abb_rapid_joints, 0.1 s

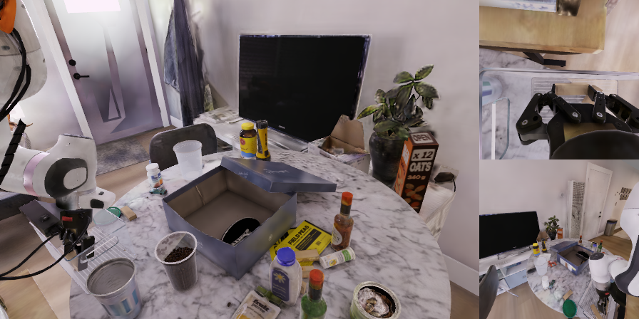R joints 18 27 21 -148 4 158 30, 230 264 32, -35 -2 -94, -7 100 1, 75. Camera 160 -420 578, 66 59 -47, 64 -77 -7
MoveAbsJ [18.1,27.3,20.9,-147.7,3.6,158.0,30.3], vmax, fine, tool0;
g_MoveTo 75.4;

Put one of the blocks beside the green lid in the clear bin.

MoveAbsJ [20.0,29.8,19.5,-145.5,3.0,158.6,32.2], vmax, fine, tool0;
g_MoveTo 35.6;
